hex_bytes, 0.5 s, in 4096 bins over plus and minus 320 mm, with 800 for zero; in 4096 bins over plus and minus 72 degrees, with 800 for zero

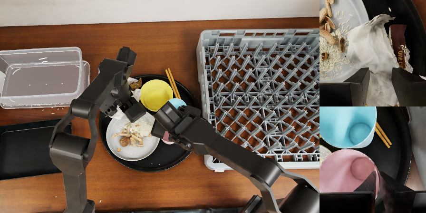R 66 824 232, -3 95 31, 95 13 -30, 3. L -123 862 352, -1 100 1, -62 -1 78, 23. Camera 905, 0 93 37, 100 0 0

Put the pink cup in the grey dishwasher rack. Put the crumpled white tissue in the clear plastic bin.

88183A5FF7FD7FF800FFF8038067897F87F6800FFF
